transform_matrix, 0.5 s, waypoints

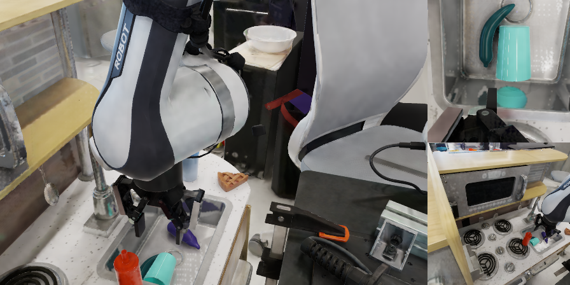R 550 -128 66, 3 1 -100, -99 -10 -3, 64. Camera 317 273 533, 28 -80 -54, -94 -33 0
matrix: 0.099 -0.995 0.031 0.550 -0.995 -0.099 0.009 -0.128 -0.006 -0.032 -0.999 0.066; gripper: 0.064

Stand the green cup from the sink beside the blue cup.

matrix: 0.093 -0.995 0.025 0.561 -0.996 -0.093 0.005 -0.123 -0.003 -0.026 -1.000 -0.038
